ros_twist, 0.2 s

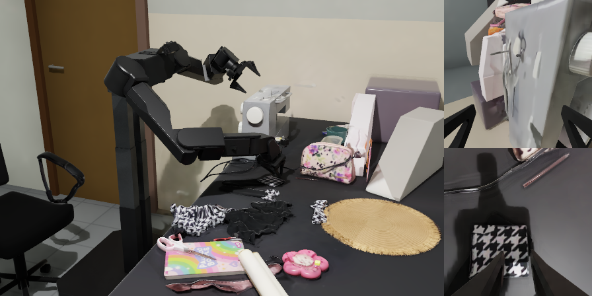R 553 -12 51, 21 43 -88, 89 -46 -1, 30. L 346 300 333, 79 0 -61, -61 -3 -79, 99. Camera 948 -1725 793, -32 88 -34, 94 34 0

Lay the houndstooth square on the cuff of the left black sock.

right_twist: {linear: {x: -0.030, y: -0.062, z: 0.126}, angular: {x: 0.00, y: 0.00, z: 0.00}}
right_gripper: {position: 0.036}
left_twist: {linear: {x: 0.000, y: 0.000, z: 0.000}, angular: {x: 0.00, y: 0.00, z: 0.00}}
left_gripper: {position: 0.099}
